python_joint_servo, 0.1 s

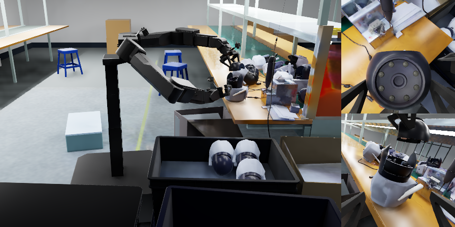R joints -52 46 80 -84 -47 -7 -26, 672 -165 110, 74 66 13, 59 -73 34, 99. L joints 93 -7 -94 53 96 -3 -48, 760 -69 229, 41 -50 -76, -76 -65 2, 91. Torso joints 121. Base. Camera 103 -2050 658, 12 93 -34, 99 -13 0
right.servo_j([-0.910, 0.806, 1.389, -1.459, -0.820, -0.120, -0.460])
right.gripper.move(0.099)
left.servo_j([1.622, -0.126, -1.644, 0.928, 1.667, -0.060, -0.846])
left.gripper.move(0.091)
torso.move(0.121)
base.move(0.000, 0.000, 0.000)

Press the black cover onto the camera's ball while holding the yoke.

right.servo_j([-0.910, 0.746, 1.374, -1.392, -1.009, 0.020, -0.475])
right.gripper.move(0.100)
left.servo_j([1.619, -0.122, -1.646, 0.928, 1.666, -0.060, -0.844])
left.gripper.move(0.079)
